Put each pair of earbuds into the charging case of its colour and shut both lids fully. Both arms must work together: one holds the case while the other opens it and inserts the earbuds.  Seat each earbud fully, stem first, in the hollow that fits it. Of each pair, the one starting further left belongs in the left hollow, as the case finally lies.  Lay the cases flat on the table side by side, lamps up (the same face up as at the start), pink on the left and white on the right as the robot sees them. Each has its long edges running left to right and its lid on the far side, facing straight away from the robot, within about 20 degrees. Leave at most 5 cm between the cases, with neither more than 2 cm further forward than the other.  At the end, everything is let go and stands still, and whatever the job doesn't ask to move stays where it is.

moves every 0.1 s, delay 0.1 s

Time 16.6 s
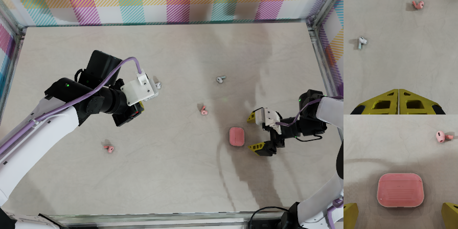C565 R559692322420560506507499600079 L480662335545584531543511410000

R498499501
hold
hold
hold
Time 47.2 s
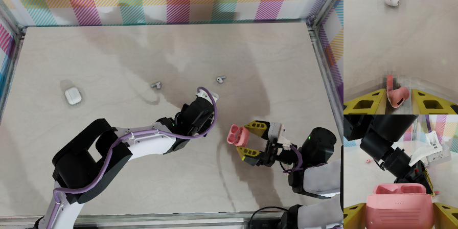C565 R548675314408510538538498592060 L528698348540566563585499447021

L500504499499500500490
L499505499499500501492
L499505499499500501493
L499505499499500501495
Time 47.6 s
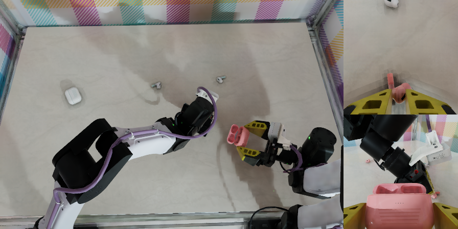C565 R548675314408510538538498592060 L528698348540566563585499447012

L499505499499500501495
L499505499499500501504
L499505499
L499505499
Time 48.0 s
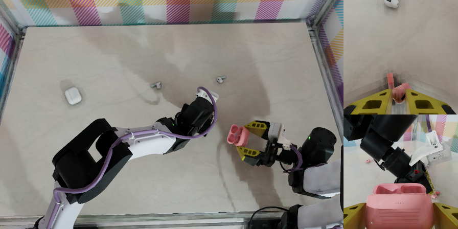C565 R548675314408510538538498592060 L528698348540566563585499447012

L498505499
L498505499
L498504499
L498504499
L498504499
L498504498499500501521
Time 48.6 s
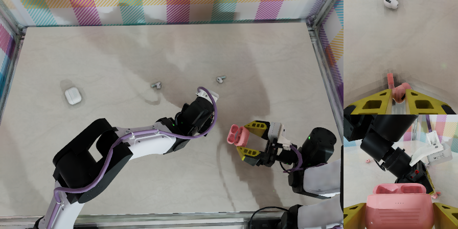C565 R548675314408510538538498592060 L528698348541565564585499447012

L498504498499500501521
L498502499499500501514
L499497499
L500497499
